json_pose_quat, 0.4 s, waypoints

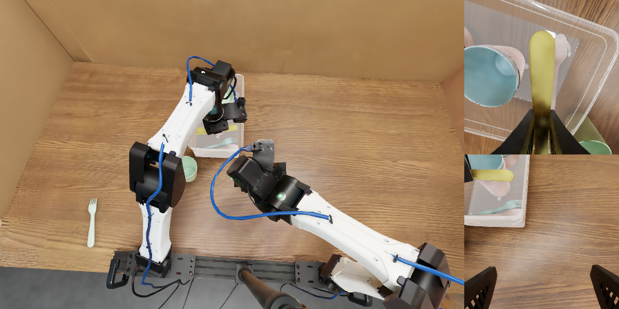R 273 -15 185, 64 5 -77, 8 -100 0, 89. L 410 113 146, 5 -4 -100, -95 -32 -4, 14. Camera 29 50 862, 38 1 -92, 6 -100 1
{"right": {"position": [0.273, -0.015, 0.185], "rotation": [0.013, -0.940, -0.037, -0.339], "gripper": 0.089}, "left": {"position": [0.410, 0.113, 0.146], "rotation": [0.000, -0.812, 0.583, -0.034], "gripper": 0.014}}

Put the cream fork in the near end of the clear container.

{"right": {"gripper": 0.090}, "left": {"position": [0.403, 0.113, 0.103], "rotation": [-0.010, -0.814, 0.580, -0.020], "gripper": 0.000}}
